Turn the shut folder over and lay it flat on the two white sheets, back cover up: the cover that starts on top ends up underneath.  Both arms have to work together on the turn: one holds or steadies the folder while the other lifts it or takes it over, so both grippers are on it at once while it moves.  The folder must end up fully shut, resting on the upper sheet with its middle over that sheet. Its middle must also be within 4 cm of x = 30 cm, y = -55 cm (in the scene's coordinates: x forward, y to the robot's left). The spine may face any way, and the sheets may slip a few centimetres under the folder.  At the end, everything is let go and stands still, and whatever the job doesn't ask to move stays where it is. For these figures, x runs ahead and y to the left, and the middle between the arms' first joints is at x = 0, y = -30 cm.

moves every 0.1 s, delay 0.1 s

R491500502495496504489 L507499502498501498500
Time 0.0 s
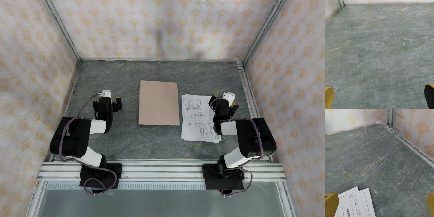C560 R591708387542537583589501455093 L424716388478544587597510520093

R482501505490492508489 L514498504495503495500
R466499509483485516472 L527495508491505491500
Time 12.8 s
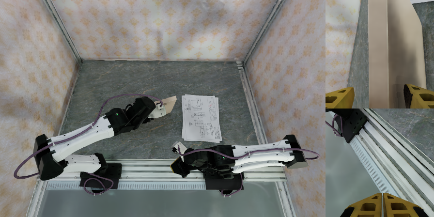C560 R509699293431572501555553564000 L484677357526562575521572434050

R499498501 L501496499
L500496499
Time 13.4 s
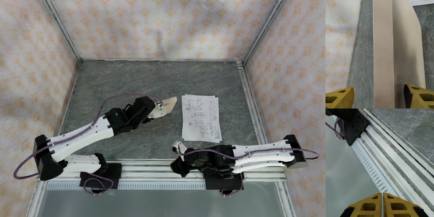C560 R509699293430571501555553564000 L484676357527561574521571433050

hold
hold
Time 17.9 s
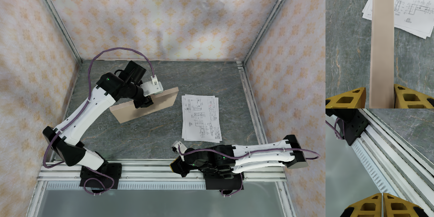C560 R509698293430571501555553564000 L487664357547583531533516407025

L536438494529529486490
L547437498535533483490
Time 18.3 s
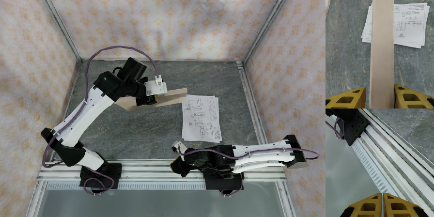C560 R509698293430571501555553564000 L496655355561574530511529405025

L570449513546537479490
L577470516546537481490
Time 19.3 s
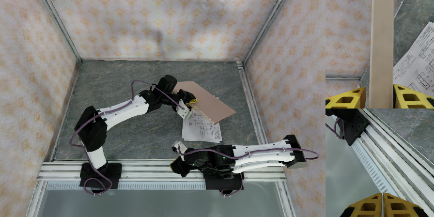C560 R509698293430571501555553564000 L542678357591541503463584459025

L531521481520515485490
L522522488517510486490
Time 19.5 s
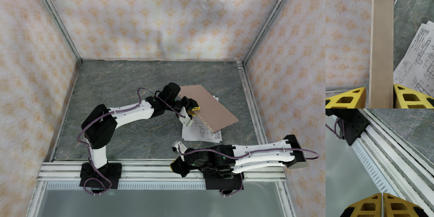C560 R509698293430571501555553564000 L546687354592540497462587468025

L515527495514507486490
L511531499512504488490
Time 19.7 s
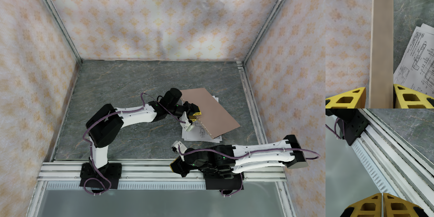C560 R509698293430571501555553564000 L548694351592538494462588473025

L510531501511503488490
L510522502511503488490
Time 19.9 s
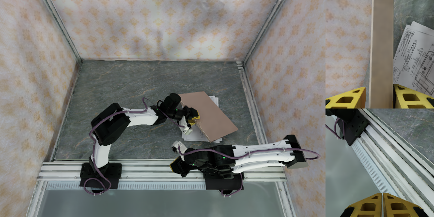C560 R509698293430571501555553564000 L548703351592538494462589474025

L510514502511502487490
L509508501509502488490
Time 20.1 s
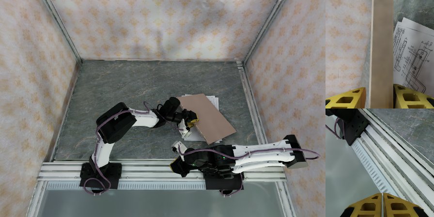C560 R509698293430571501555553564000 L549709351593536494463590476025

L506509499507502490490
L505508499506502492490
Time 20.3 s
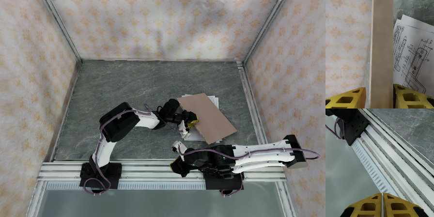C560 R509698293430571501555553564000 L550712352594533495466592479025

L504508498505502493490
L503505500504502494515
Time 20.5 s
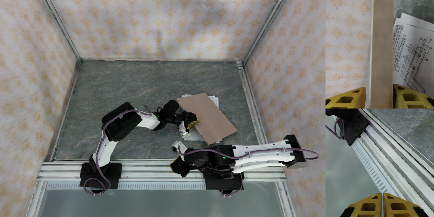C560 R509698293430571501555553564000 L550713352595531495468593480025

L502502502503502495515
L501503502502502497531
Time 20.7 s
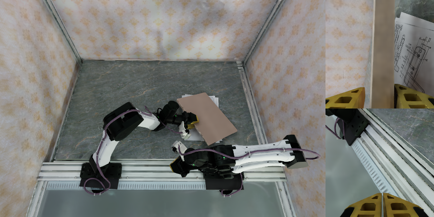C560 R509698293430571501555553564000 L550714352595531495469593481033

L501503502502501498520
L502505501501501501528
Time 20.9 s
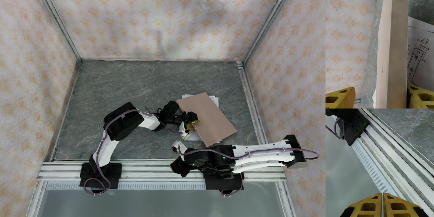C560 R509698293430571501555553564000 L550715352595531494469593481053

L502508501499501504519
L502510501495501509523
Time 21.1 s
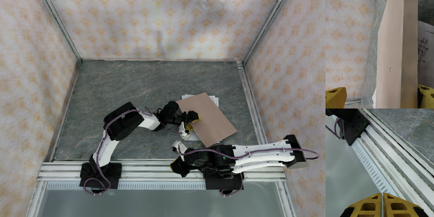C560 R509698293430571501555553564000 L550715351595531494468593481071

L503509502493501513514
L503507502490501518510
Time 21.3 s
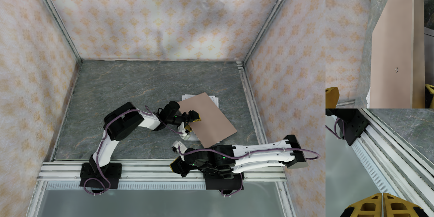C560 R509698293430571501555553564000 L550717351593536493463590478086

L500508500487501523500
L497508499485500527500
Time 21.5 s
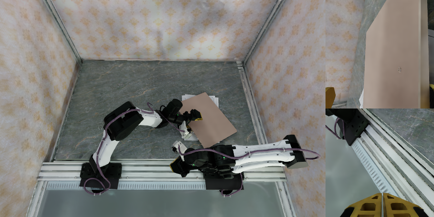C560 R509698293430571501555553564000 L551718352590543490456586473091

L494510498484500530500
L484510493486499527500
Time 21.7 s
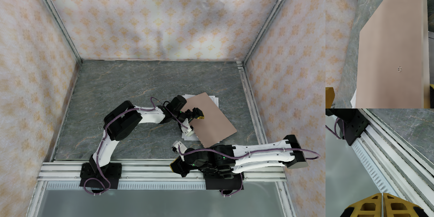C560 R509698293430571501555553564000 L551717352584552486447578468092

L474515486488499524500
L467510482491499519500
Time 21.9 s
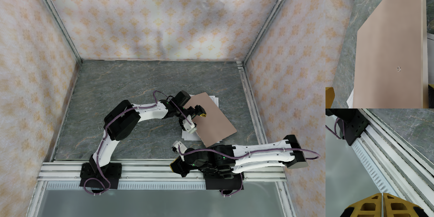C560 R509698293430571501555553564000 L551715352579559483439570464092

L469488484495500512500
L475463488500500505500
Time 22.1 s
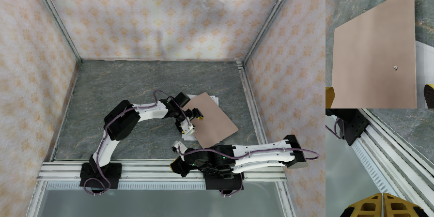C560 R509698293430571501555553564000 L546719349572566479432561459092

L480447491
L485454493503500499500
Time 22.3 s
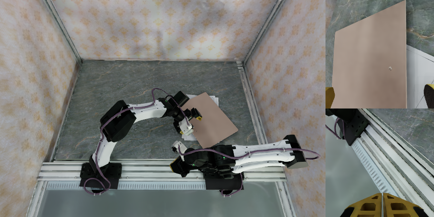C560 R509698293430571501555553564000 L543713347571567478431560459092

L488467495
L493482498
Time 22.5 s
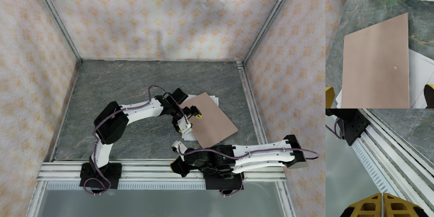C560 R509698293430571501555553564000 L542706346572566479432561460092

L495489499
L498489501
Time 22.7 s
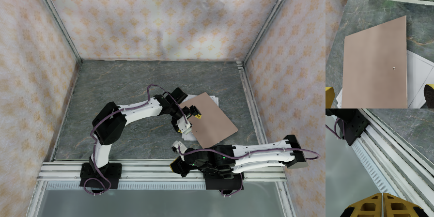C560 R509698293430571501555553564000 L541705345571567478431560459092

L499488502503500498500
L499488502504500498500
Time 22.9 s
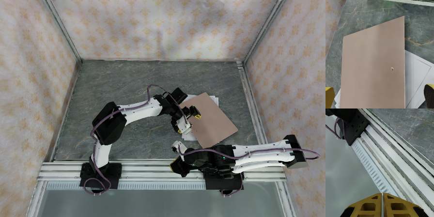C560 R509698293430571501555553564000 L540705345571567478431559459092

L499488502504500498500
L500489502503500498500
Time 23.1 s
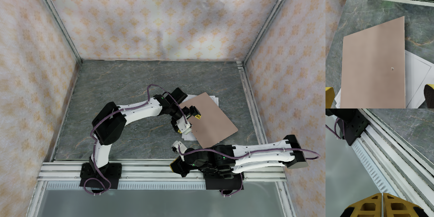C560 R509698293430571501555553564000 L540704345571567478431560460092

L500493502
L500498502
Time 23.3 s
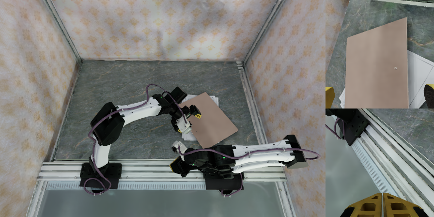C560 R509698293430571501555553564000 L540702345572566479432561461092

L500500502
L500500502
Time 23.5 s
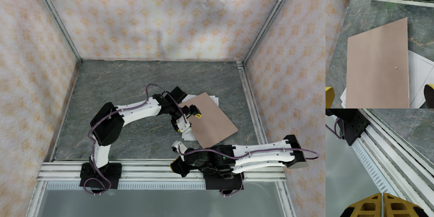C560 R509698293430571501555553564000 L540702345572566479432562461092

hold
hold
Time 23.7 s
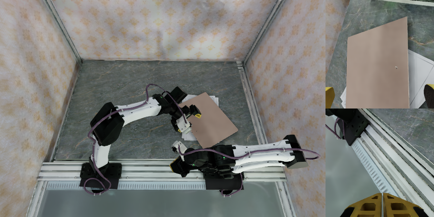C560 R509698293430571501555553564000 L540702345572567480432562461092

hold
hold
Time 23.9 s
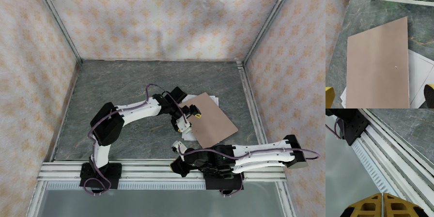C560 R509698293430571501555553564000 L540702345572567480432562461092

hold
hold
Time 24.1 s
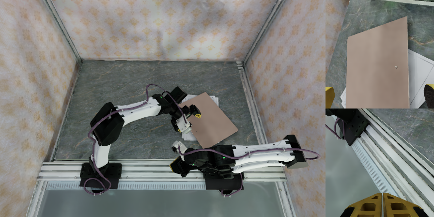C560 R509698293430571501555553564000 L540702345572567480432562461092

hold
hold
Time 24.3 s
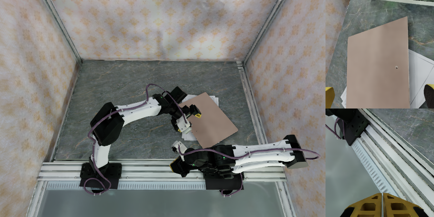C560 R509698293430571501555553564000 L540702345572566480432562461092

hold
hold
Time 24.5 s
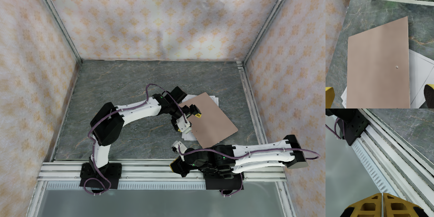C560 R509698293430571501555553564000 L540702346572566480432562461092

hold
hold
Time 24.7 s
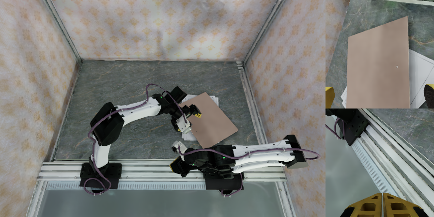C560 R509698293430571501555553564000 L540702346572566480432562461092

done
